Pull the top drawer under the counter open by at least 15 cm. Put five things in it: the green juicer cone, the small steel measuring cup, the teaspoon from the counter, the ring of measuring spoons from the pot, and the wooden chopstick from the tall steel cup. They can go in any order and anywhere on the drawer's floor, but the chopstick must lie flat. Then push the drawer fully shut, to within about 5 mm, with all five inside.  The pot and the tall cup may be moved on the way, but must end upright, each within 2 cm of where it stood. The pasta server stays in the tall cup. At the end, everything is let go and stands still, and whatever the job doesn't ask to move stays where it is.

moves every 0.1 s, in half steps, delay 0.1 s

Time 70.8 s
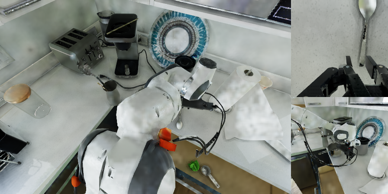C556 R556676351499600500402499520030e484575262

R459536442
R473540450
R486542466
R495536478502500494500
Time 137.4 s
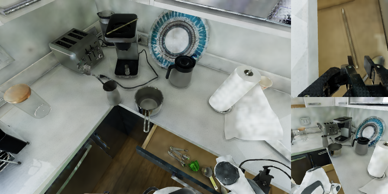C556 R610696254555583492444530423025e511561224

R455476454541532520493
R462478452542532518493
R465480454542532518500
R468478454542532515500
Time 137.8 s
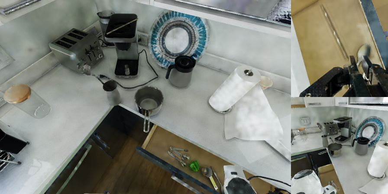C556 R603695246544590498427534440017e506558216

R469478452542532515500
R469478452543534514495
R467476455543534514495
R467476458544534515494
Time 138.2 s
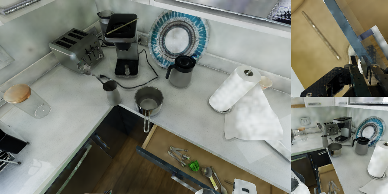C556 R598696238535593507415535461013e501557209

R469476459544534515500
R473472463544534515495
R478470464546534514500
R483470463546534514495
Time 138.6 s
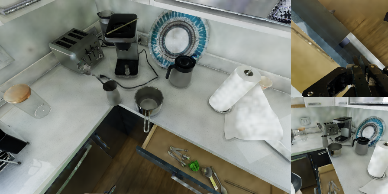C556 R591696229528595517406530484007e497557197

R487472462546536514500
R491486460546536514500
R494500457544538512500
R502528466535528508500
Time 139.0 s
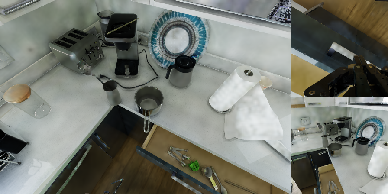C556 R585697223522593530402521506004e492560182

R512550479526520503500
R521566486517514498490
R533546488509510492497
R551542500503508490497
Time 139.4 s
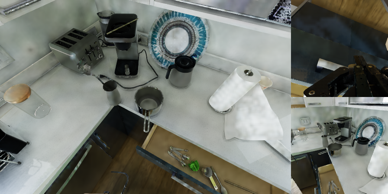C556 R580707221518590540402512517002e497565171

R567542510502508488500
R582526525500508487500
R595508538500508487500
R606492547498508486500
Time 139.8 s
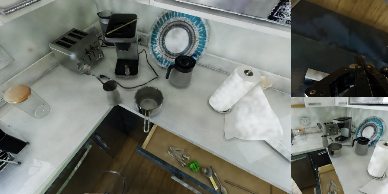C556 R580715227517589542402510517000e509570169

R614484550497510488500
R606480537497512488500
R500500500500500500500
R500500500500500500500
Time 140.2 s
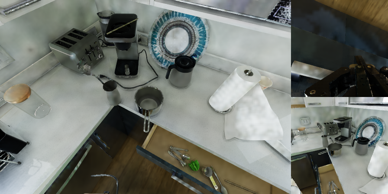C556 R580718236513589543401508514000e516571172

R495498493
R506494489
R527486483499504494500
R545482479499506492500
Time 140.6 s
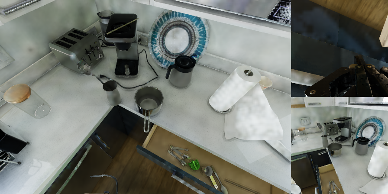C556 R574720238509590543401504511000e517571172

R552480477500508490500
R553480476500508490500
R553480476500508490500
R549480480499506492500
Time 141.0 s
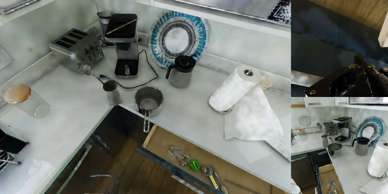C556 R574719237509590543401504512000e517571172

R537484489501504493500
R522490498
R507496503
R499500504
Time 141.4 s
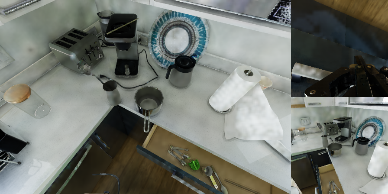C556 R580717234513589543401508514000e515571171

R497502503
hold
Re504496508
Re502496510
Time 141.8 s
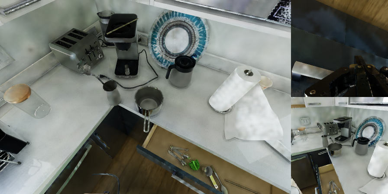C556 R580717235513589543401508514000e515572171

hold
hold
hold
hold
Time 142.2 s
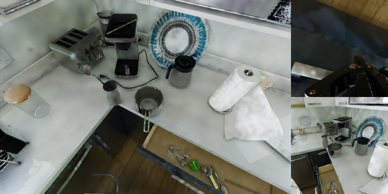C556 R580717235513589544401508514000e515571171

hold
hold
hold
R503498497
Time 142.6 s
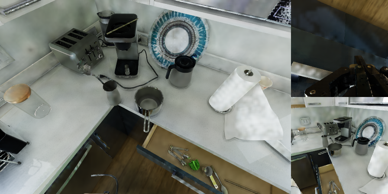C556 R580717235513589544401508514000e516571171

R503498497
hold
R501500496
R498500496
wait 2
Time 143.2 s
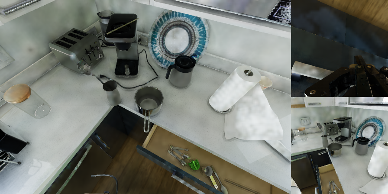C556 R580717235513589544401508514000e516571172

hold
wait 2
R507492516498506496500
R518482532498510490500
R528474551497514485500
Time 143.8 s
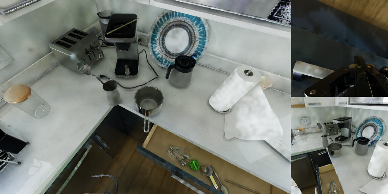C556 R581717235515589543401509514000e516571172

R533466565497516482500
R545464585498514483500
R556464599501512486500
R549470586502508488500
